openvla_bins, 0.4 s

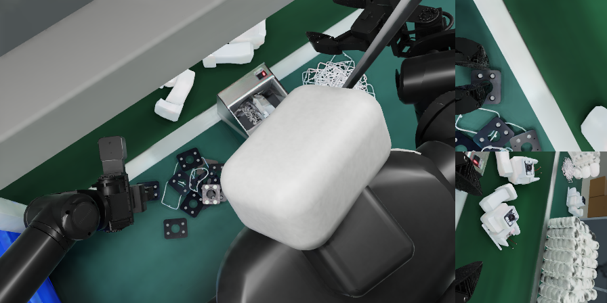R 185 -279 990, -64 -34 69, 61 -76 19, 92. L -205 95 1119, 3 -2 100, 99 -11 -4, 19. Camera 1128, 0 -23 -97

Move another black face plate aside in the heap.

128 128 128 128 128 128 255 128 128 129 128 129 128 93
